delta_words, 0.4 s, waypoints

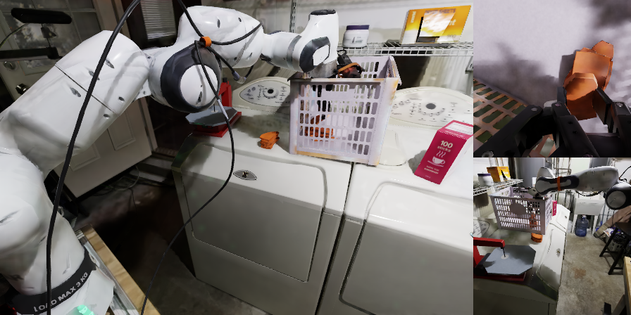R 307 324 821, 21 95 24, -7 26 -96, 34. Camera 449, -2 52 85, 100 4 0

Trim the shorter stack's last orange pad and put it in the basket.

R left 1 near 1 cw 1 tipright 1 open 31
